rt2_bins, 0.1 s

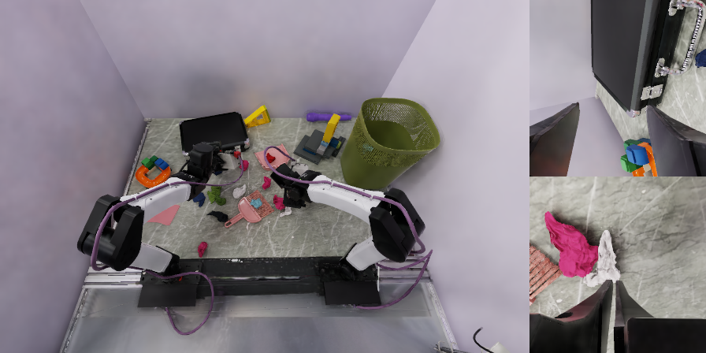R 237 -120 66, 42 -7 -91, -15 -99 1, 6. L 415 205 158, 89 -10 -44, -45 -19 -87, 65. Camera -122 7 858, 52 -3 -86, -2 -100 2

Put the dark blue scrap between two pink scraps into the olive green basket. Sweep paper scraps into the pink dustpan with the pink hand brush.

0 135 124 130 128 127 128 114 122 125 130 122 132 127 70
